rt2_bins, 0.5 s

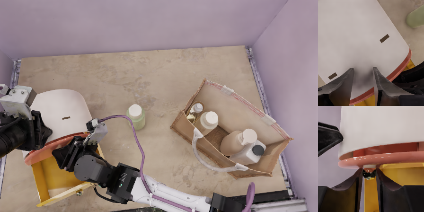R 234 263 214, 58 77 -29, 19 -47 -86, 23. L 285 299 272, 63 -17 -75, -19 -98 7, 31. Camera 139 2 852, 35 -6 -93, -2 -100 5

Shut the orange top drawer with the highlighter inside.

0 127 128 128 129 128 129 253 128 128 128 128 129 128 162
